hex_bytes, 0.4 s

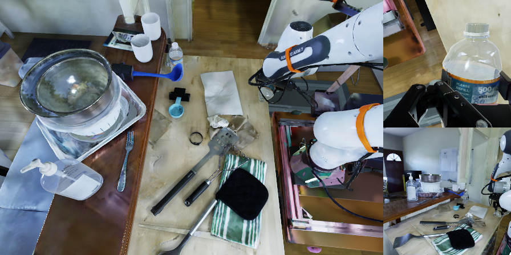R 357 794 601, 1 100 0, -89 1 45, 62. Camera 862, 0 89 45, 100 0 0

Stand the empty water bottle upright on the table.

7FA7FE7FD800800800BF4
